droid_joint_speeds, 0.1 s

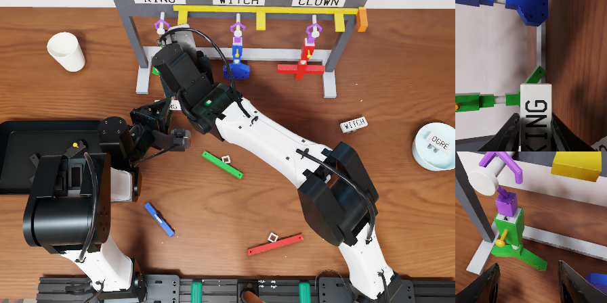R joints 48 126 106 -14 26 16, 474 150 187, 82 25 -51, 30 -95 1, 43. L joints 2 106 26 62 29 91, 409 189 91, 86 -44 -27, -30 0 -95, 21. Camera 10 43 892, 34 1 -94, 1 -100 0

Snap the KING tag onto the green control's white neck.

[0.00, 0.15, 0.31, -0.22, -0.07, -0.01, 0.52, 0.00, 0.05, 0.00, 0.08, 0.00, 0.00, 0.94]
